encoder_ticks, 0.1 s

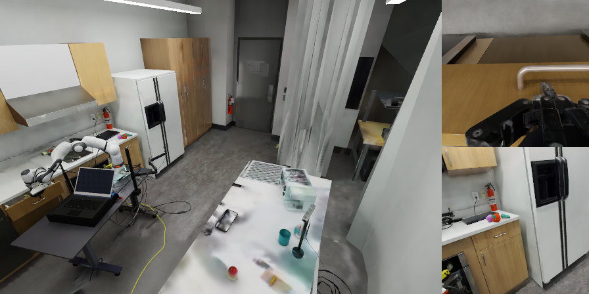R joints 132 58 14 -70 -29 124 82, 512 559 118, 18 -13 -98, 28 96 -7, 0. Camera -1600 1720 1543, 19 -86 -48, -98 -21 0
3545,2705,2204,1257,1716,3456,2986,0

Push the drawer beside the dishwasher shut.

3529,2760,2201,1355,1721,3429,2916,0
